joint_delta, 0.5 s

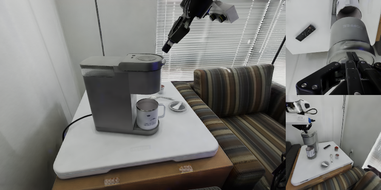R joints -49 8 56 -129 32 157 -67, 618 104 335, 38 35 -86, -70 71 -2, 5. Camera 323 472 432, 64 -57 -51, -67 -74 -1

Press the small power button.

R674619378688194414824496
